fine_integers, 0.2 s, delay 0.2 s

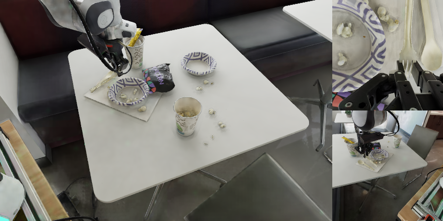R 521 230 45, -1 0 -100, -5 100 0, 19. Camera 185 -433 637, 44 49 -75, 75 -66 0
52065,23027,4507,709,-31277,42,1886

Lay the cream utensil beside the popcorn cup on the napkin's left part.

52533,23327,2177,621,-31397,17,29
